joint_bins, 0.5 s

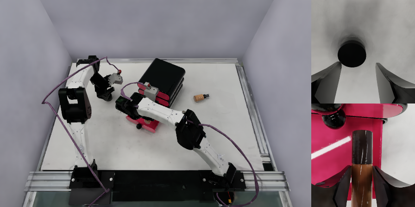R joints 59 139 127 -84 46 84, 317 29 96, 58 -41 -70, -45 -88 15, 32. L joints 2 135 117 -71 22 76, 457 296 59, 4 -36 -93, -96 -26 6, 58. Camera -147 7 965, 51 0 -86, 0 -100 0

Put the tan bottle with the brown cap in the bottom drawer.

128 132 122 139 134 131 0 128 128 128 128 127 127 168
